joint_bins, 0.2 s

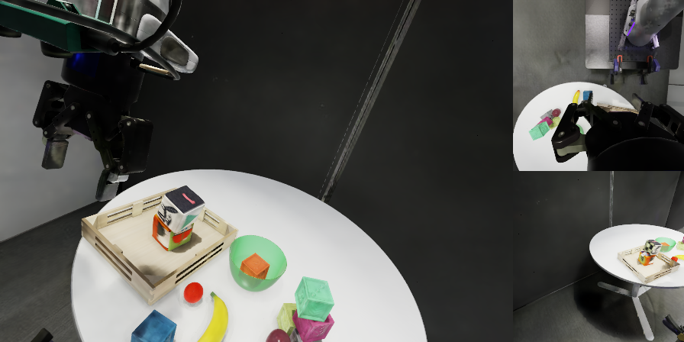R joints -10 -23 -17 -140 -13 104 -20, 306 -198 332, -23 0 -97, 0 100 0, 88. Camera 124 -462 526, 88 26 -40, 38 -88 27

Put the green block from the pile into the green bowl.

125 145 122 141 132 136 134 255
